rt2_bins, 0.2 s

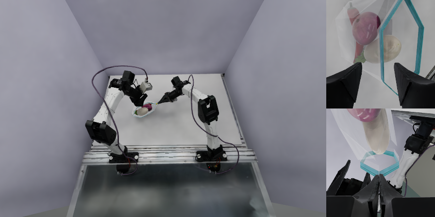R 347 49 173, -26 83 -49, -81 -47 -36, 2. L 321 174 227, 22 -46 -86, -87 -49 4, 48. Camera -152 13 951, 50 1 -87, -1 -100 -2

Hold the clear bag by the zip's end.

0 128 128 128 128 128 128 255 126 110 126 142 116 127 81
